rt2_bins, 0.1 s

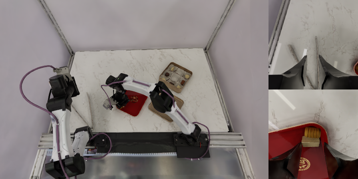R 238 118 34, -25 23 -94, 65 76 2, 46. L 237 365 234, 79 21 -58, 26 -97 0, 23. Camera -190 -5 945, 50 4 -86, 0 -100 -4

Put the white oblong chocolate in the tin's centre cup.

0 127 128 128 128 128 128 119 128 128 128 128 128 128 186
